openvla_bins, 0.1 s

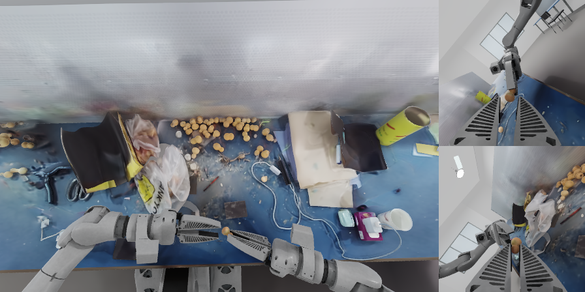R 41 266 575, -94 -24 25, 28 -8 96, 16. L -14 249 579, 98 10 15, -15 90 41, 35. Base. Camera 786, 0 -43 -90

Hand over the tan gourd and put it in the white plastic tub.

141 124 129 127 134 129 30 122 127 127 128 128 128 76 128 128 128
